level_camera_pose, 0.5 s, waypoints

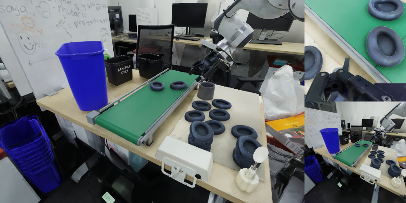R 219 323 771, -72 68 -15, -22 -2 98, 89. Camera 465, 0 53 85, 100 0 0
R555581443428568485478498598089

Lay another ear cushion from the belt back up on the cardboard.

R551583450434572480471500596089
